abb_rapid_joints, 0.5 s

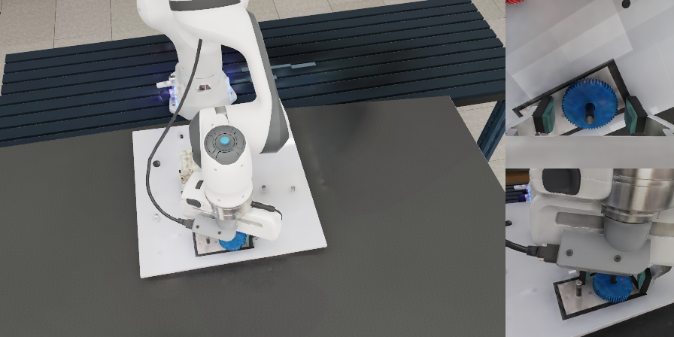R joints -4 13 -1 -138 0 150 73, 497 -43 13, 0 0 -100, 55 83 0, 67. Camera 1055 -143 985, -59 15 -80, 27 96 -1
MoveAbsJ [-3.6,12.6,-1.2,-137.7,0.3,150.2,73.3], vmax, fine, tool0;
g_MoveTo 67.1;

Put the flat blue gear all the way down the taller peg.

MoveAbsJ [-3.6,6.7,-1.3,-139.0,0.1,145.8,73.4], vmax, fine, tool0;
g_MoveTo 52.6;
